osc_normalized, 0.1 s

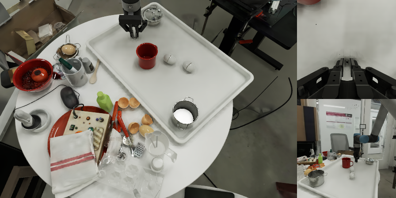R 474 -274 29, 0 0 -100, 71 -71 0, 13. Camera 894 308 739, -30 -35 -89, -75 67 -1

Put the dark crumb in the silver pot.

[0.001, 0.000, 0.002, 0.000, 0.000, 0.000, 0.69]
